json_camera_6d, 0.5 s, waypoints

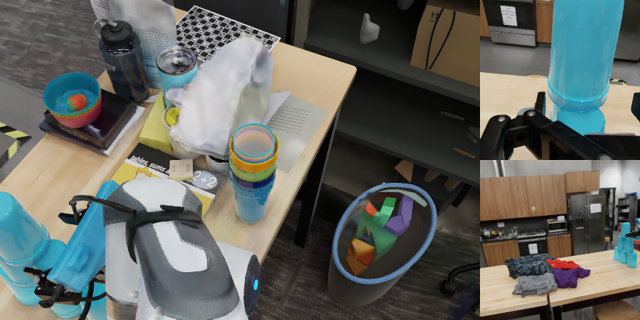R -285 123 712, -89 -6 46, 33 -77 55, 88. Camera 910, 0 -58 -82
{"arm": {"position": [-0.285, 0.123, 0.712], "rotation": [-0.320, -0.634, -0.704, 0.330, -0.771, 0.545], "gripper": 0.088}}

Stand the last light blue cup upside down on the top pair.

{"arm": {"position": [-0.251, 0.126, 0.688], "rotation": [-0.322, -0.633, -0.704, 0.319, -0.772, 0.549], "gripper": 0.088}}
